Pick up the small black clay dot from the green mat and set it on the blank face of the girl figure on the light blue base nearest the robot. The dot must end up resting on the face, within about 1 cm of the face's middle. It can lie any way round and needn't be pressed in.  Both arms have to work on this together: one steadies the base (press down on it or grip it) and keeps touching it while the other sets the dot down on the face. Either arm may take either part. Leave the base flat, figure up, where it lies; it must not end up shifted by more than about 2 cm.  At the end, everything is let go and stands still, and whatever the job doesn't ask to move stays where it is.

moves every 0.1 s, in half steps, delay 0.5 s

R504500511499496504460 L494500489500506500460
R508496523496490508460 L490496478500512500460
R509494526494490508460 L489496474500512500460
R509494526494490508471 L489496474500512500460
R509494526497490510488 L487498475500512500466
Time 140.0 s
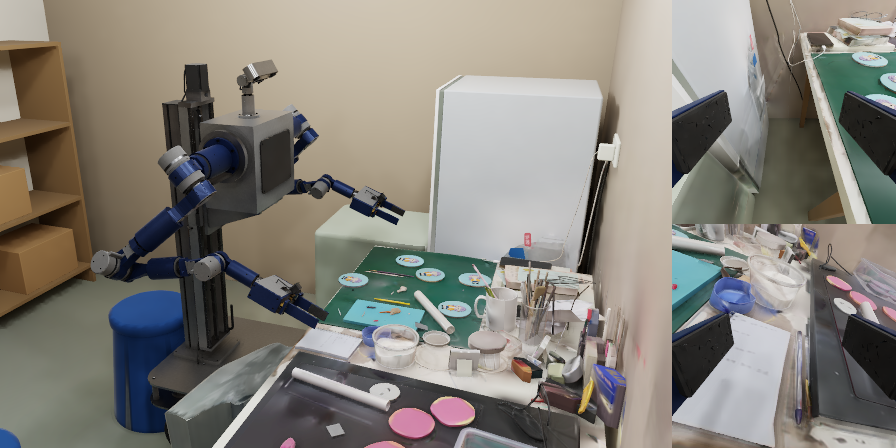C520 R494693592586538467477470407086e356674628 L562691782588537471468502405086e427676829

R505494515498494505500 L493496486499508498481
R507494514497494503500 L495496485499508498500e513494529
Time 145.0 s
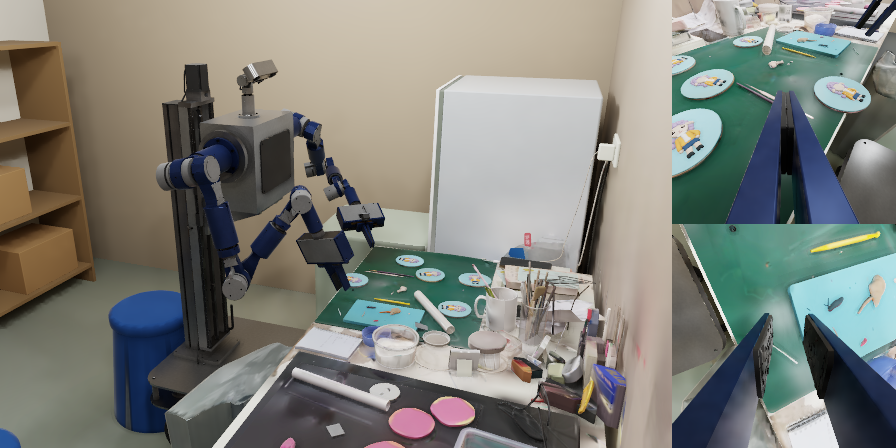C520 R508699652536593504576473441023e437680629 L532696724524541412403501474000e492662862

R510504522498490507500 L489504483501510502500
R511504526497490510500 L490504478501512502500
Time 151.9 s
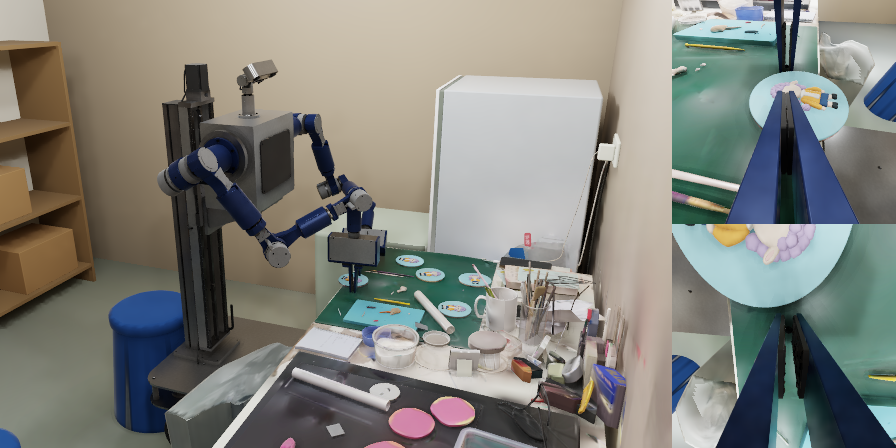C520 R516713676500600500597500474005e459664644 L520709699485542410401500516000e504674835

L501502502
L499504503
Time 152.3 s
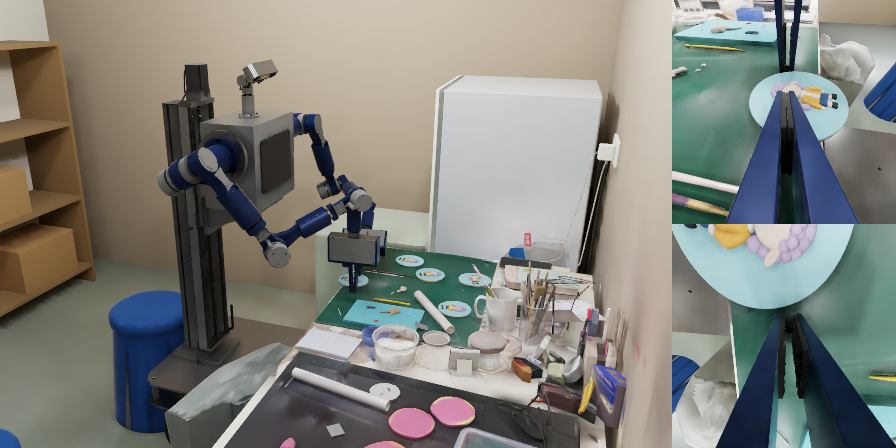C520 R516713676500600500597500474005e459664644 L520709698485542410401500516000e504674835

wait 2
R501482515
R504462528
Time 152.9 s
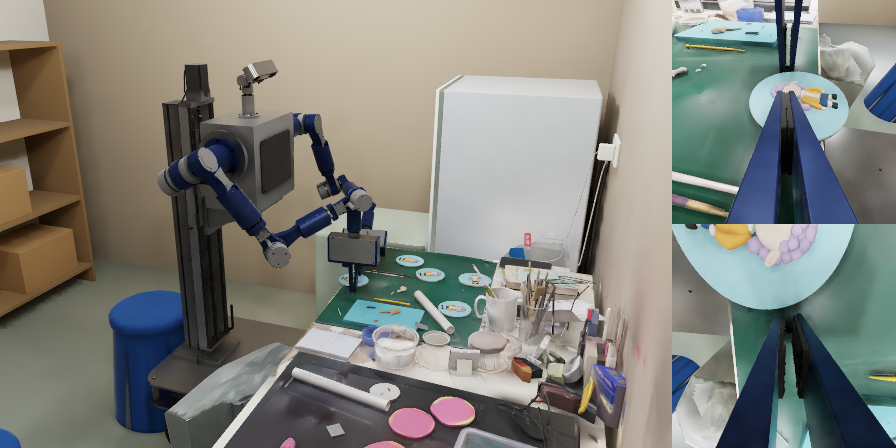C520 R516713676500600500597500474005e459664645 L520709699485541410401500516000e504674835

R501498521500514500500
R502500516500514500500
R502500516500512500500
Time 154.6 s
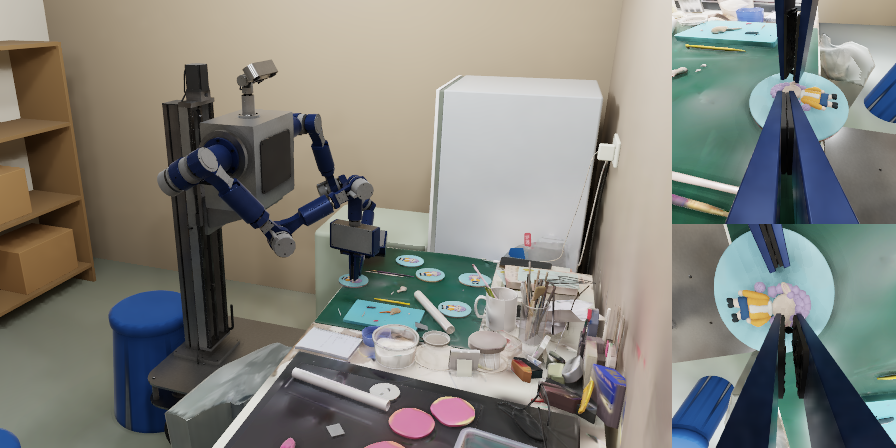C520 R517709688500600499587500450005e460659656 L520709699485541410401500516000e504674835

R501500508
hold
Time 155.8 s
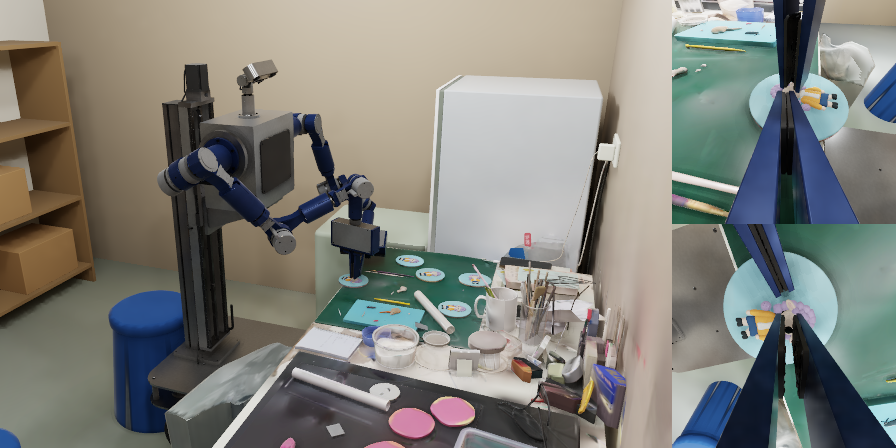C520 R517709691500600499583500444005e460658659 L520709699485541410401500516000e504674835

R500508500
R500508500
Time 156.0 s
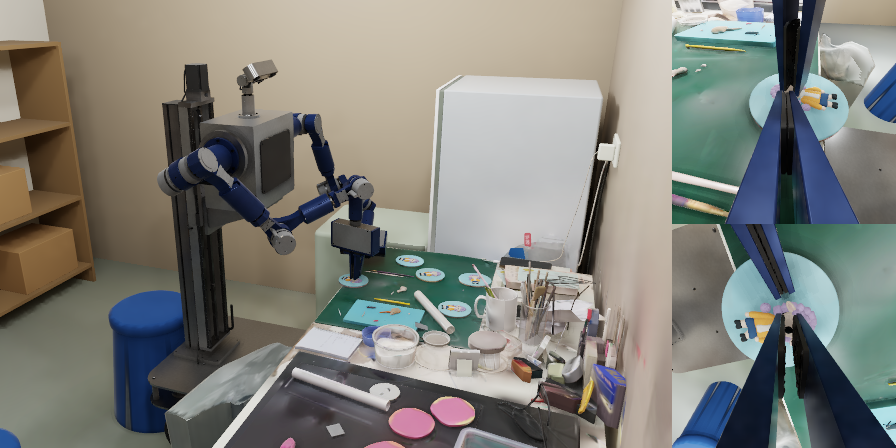C520 R517710691500600499583500444005e460658659 L520709699485541410401500516000e504674835

R500500500
R500500500
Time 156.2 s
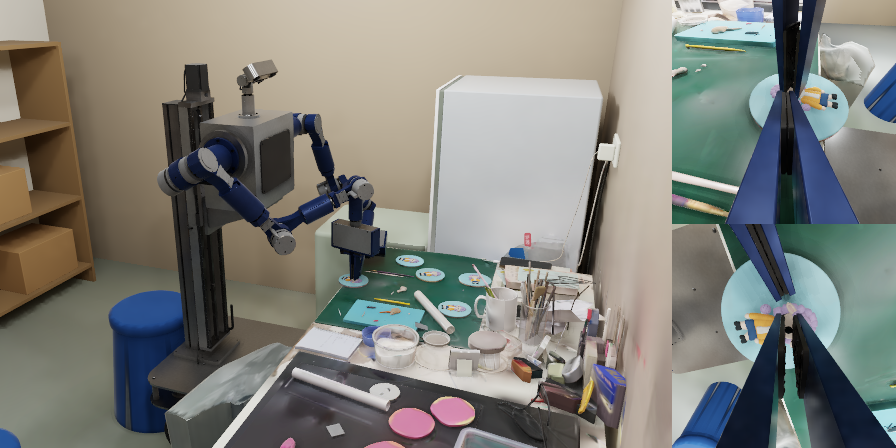C520 R517711691500600499583500444005e460658659 L520709699485541410401500516000e504674835

R500500500
R499498498
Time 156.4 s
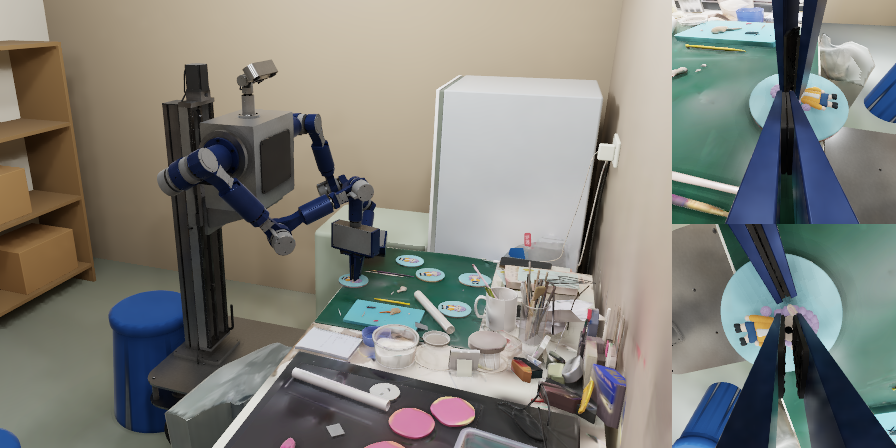C520 R517711692500600500583500444005e460659659 L520709699485541410401500516000e504674835

R499496498
R498498501
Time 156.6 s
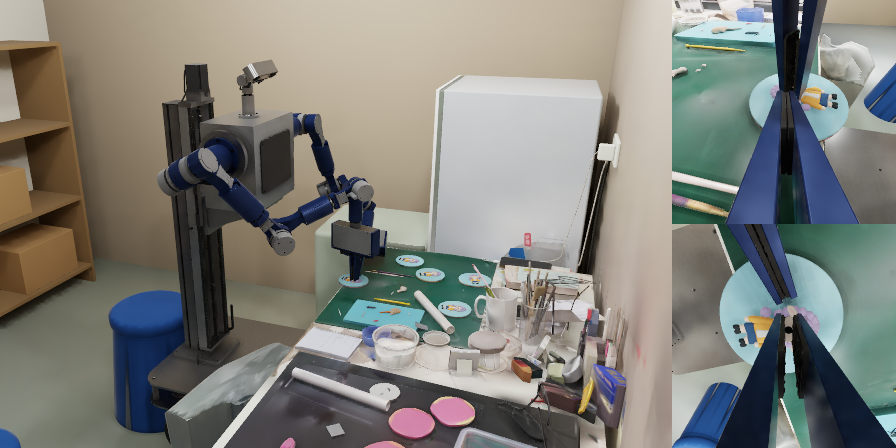C520 R517711692500600500583500444005e460659659 L520709699485541410401500516000e504674835

hold
hold
R500500500500500500514
R500500500500500500510
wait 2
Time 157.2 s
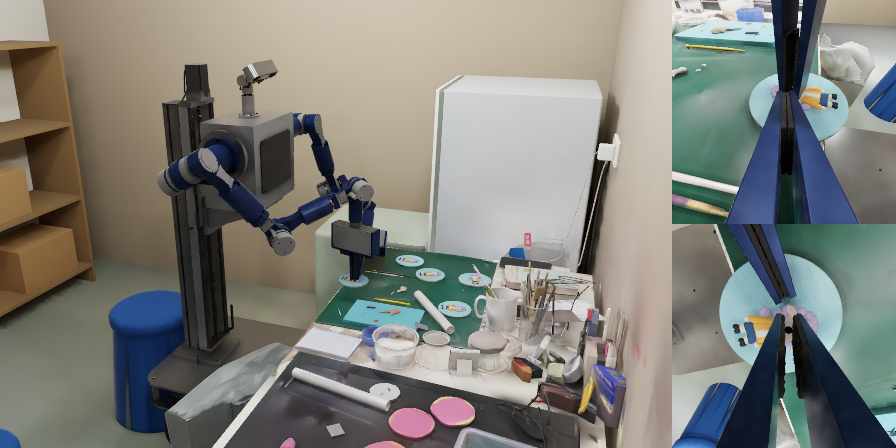C520 R517711692500600500583500444005e460659659 L520709699485541410401500516000e504674835

hold
hold
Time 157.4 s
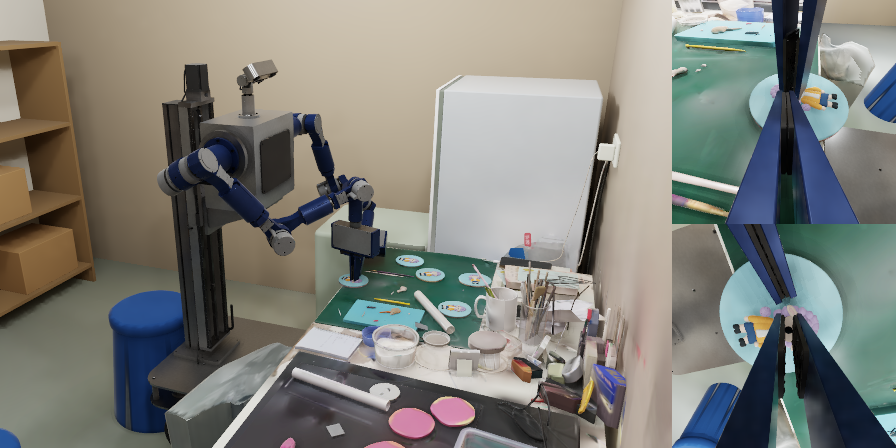C520 R517711692500600500583500444013e460659659 L520709699485541410401500516000e504674835

R500488500 L499500498
R500478500 L499496498
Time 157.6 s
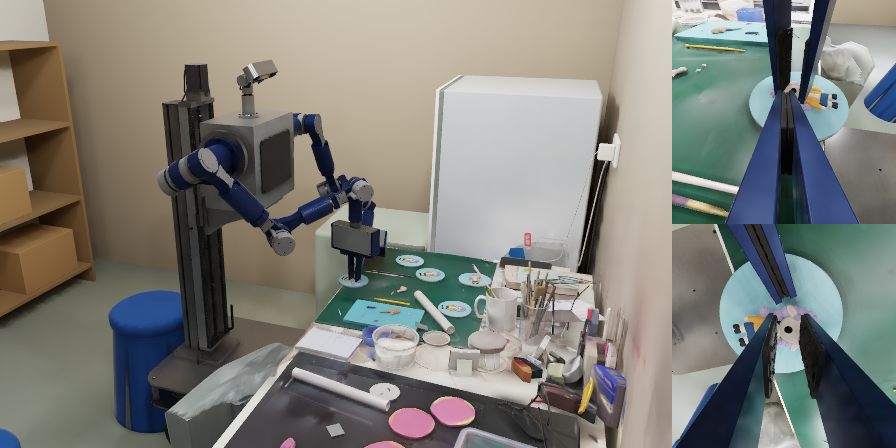C520 R517711692500600500583500444016e460659659 L520709699485541410401500516000e504674835

R502480499 L499496498
R490450484 L502460518
R478416468 L506424540
R486446479 L506454528
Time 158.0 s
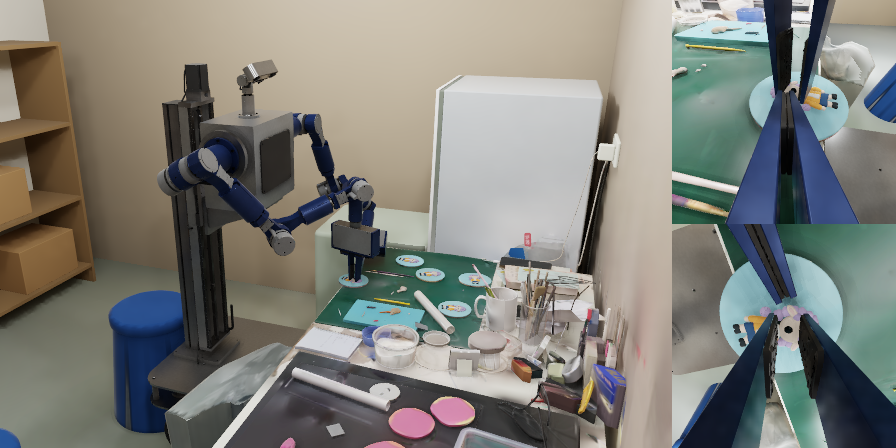C520 R517711691500600499583500444016e460658659 L520709698485542410401500516000e504674835

R498488494 L503494508
hold
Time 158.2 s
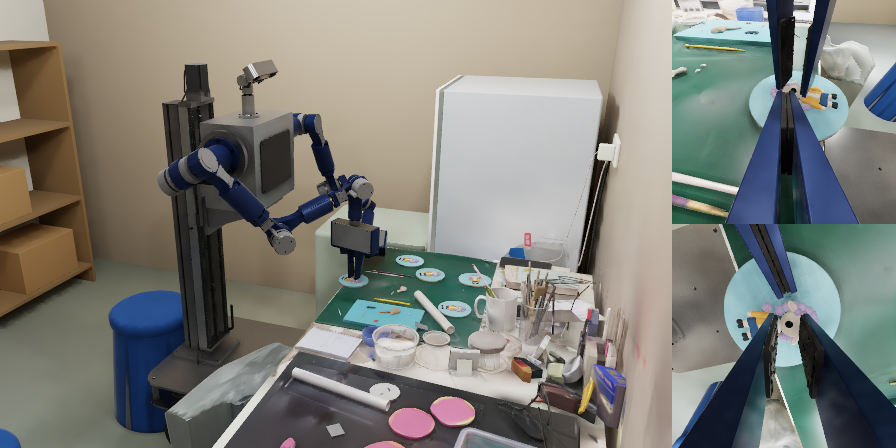C520 R517709691500600499583500444016e460658659 L520709699485542411401500517000e505673835

hold
hold
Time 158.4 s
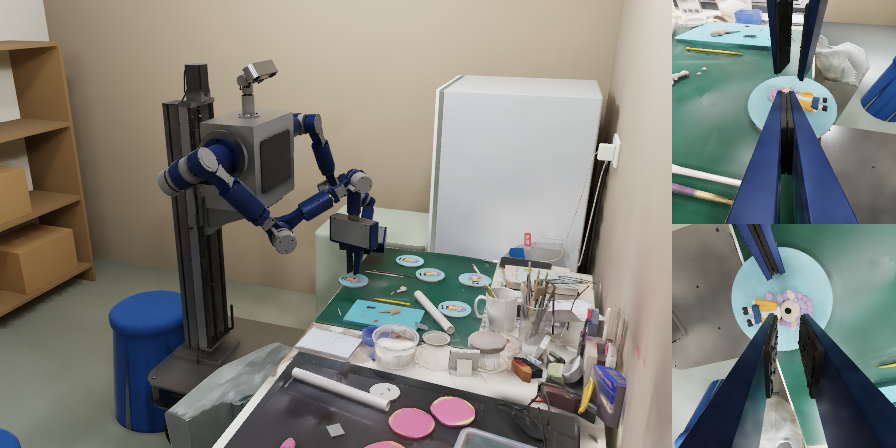C520 R514699688500600499583500444016e461657658 L520701703485542411401500517000e506671838

hold
hold
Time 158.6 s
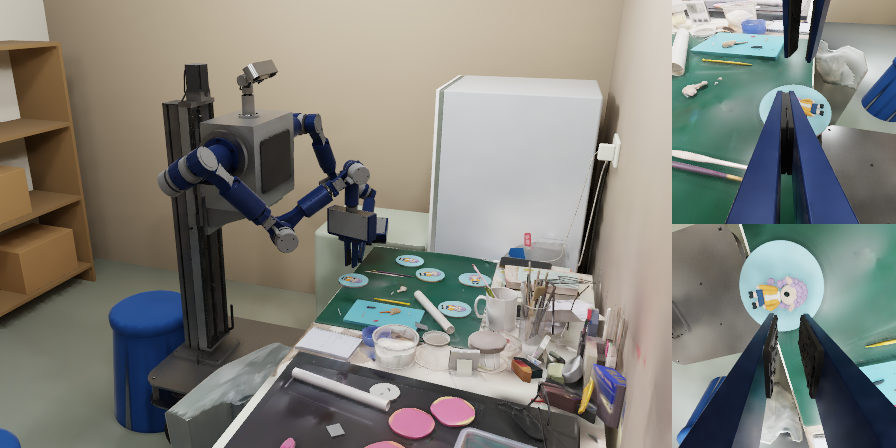C520 R514697687500600499583499444016e462656657 L521700704485543411401501516000e506670840

hold
hold
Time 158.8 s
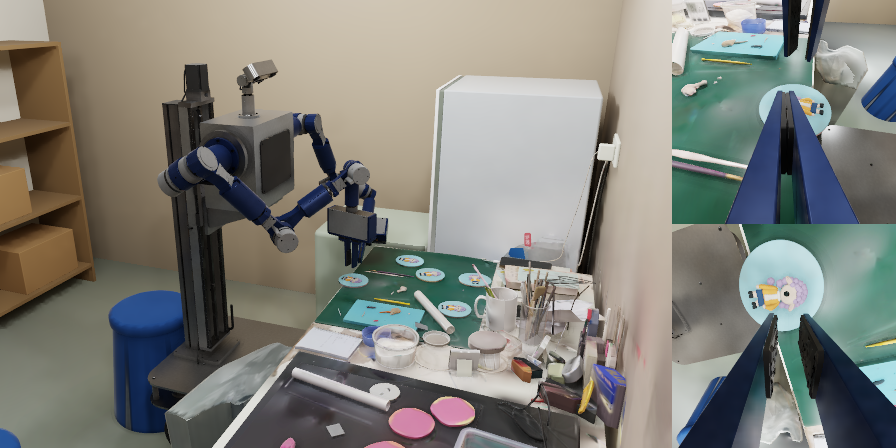C520 R514697687500600499583499444016e462656657 L521700704485543411401501516000e506670840

hold
hold
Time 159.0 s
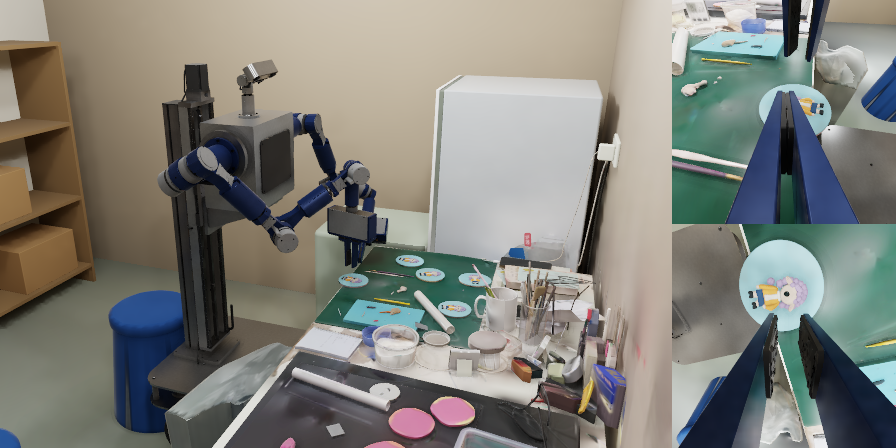C520 R514697687500600499583499444016e462656657 L521700704485543411401501516000e506670840

hold
hold
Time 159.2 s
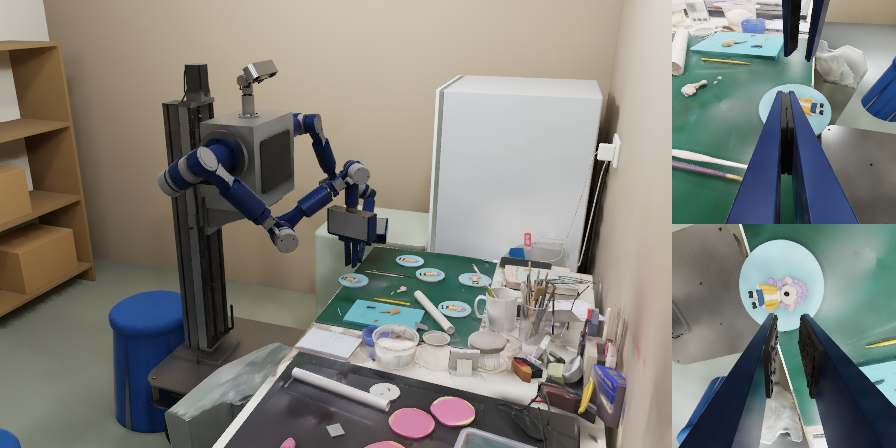C520 R514697687500600499583499444016e462656657 L521700704485543411401501516000e506670840

hold
hold
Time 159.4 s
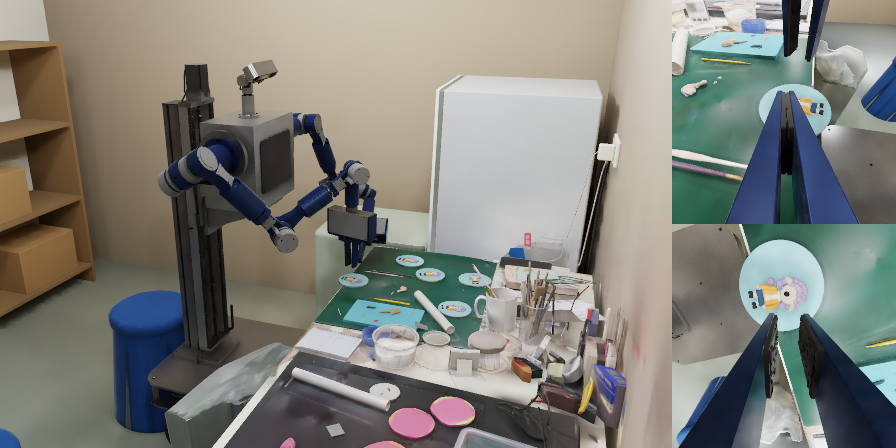C520 R514697687500600499583499444016e462656657 L521700704485543411401500517000e506670840

done
